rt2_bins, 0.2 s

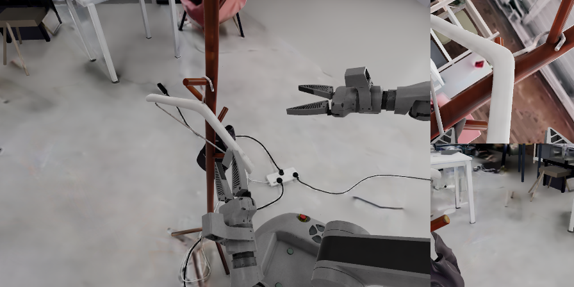R 341 -259 1005, 93 1 -36, 0 -100 0, 119. L 436 50 977, 57 -79 22, -54 -16 83, 70. Camera 263 450 1563, 30 -57 -76, -88 -47 1

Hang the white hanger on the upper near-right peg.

0 128 128 128 128 128 128 3 131 122 128 119 127 122 107
